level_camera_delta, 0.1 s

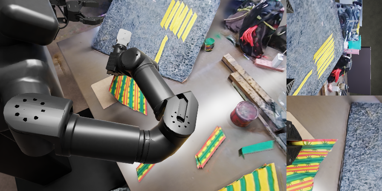R -135 763 574, -20 88 44, 94 29 -16, 9. L -202 669 871, 92 27 29, 30 1 -95, 108. Camera 885, -1 86 51, 100 1 0

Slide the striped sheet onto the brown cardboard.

R474497518501509501491 L500500500
